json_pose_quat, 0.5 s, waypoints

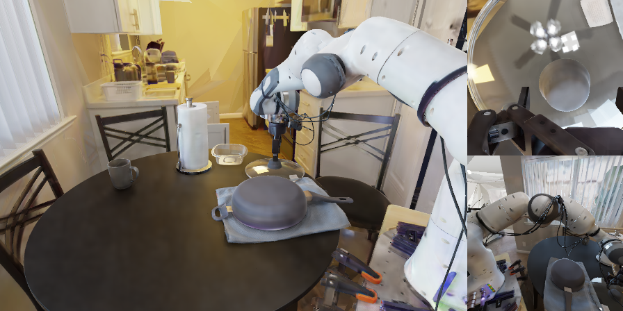R 603 -443 76, -2 1 -100, -37 93 1, 88. Camera 109 572 568, 54 -75 -39, -82 -58 -2
{"arm": {"position": [0.603, -0.443, 0.076], "rotation": [0.008, 0.189, -0.982, -0.005], "gripper": 0.088}}

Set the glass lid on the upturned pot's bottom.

{"arm": {"position": [0.608, -0.444, 0.047], "rotation": [-0.001, 0.190, -0.982, -0.001]}}
